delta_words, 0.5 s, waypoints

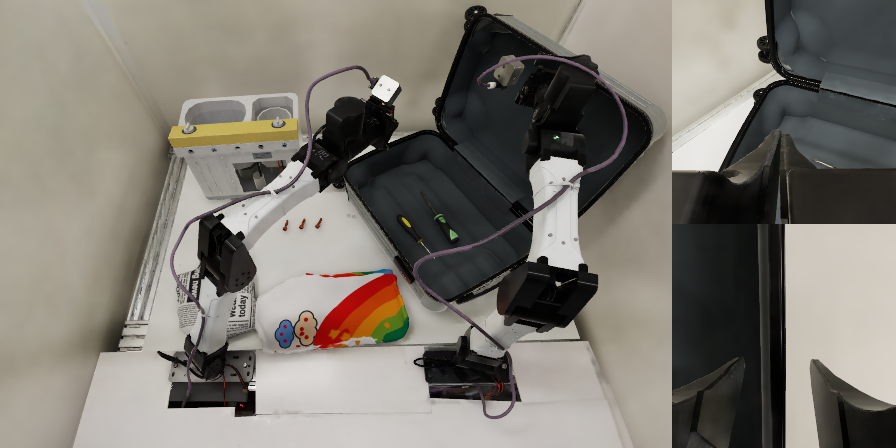R 460 471 644, 35 5 94, 5 -100 4, 50. L 119 596 642, 67 11 74, 74 -2 -67, 0. Camera 949, -2 85 53, 100 2 0

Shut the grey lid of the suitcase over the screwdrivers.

R down 2 away 1 tipaway 0 close 1 L right 21 away 5 cw 2 tipleft 1
